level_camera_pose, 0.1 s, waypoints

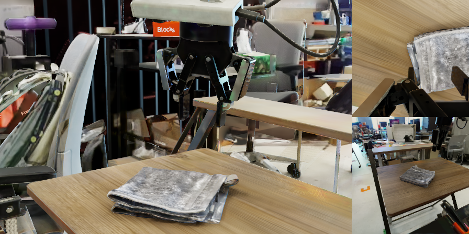R 39 131 630, -2 99 11, -88 -7 46, 55. Camera 296, 0 20 98, 100 0 0
R510533408498599511412493546055

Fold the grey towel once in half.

R515542416499600506408497539050
